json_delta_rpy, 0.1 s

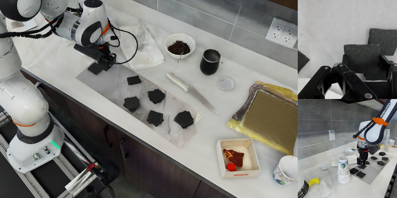R 407 117 53, 0 1 -100, -22 98 1, 54. Camera -50 -661 1043, 39 41 -82, 72 -69 0

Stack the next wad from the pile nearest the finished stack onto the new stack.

{"arm": {"position": {"x": -5.5, "y": 9.1, "z": -5.3}, "rotation": {"roll": 0.0, "pitch": 0.0, "yaw": -0.6}, "grip": 0.16}}
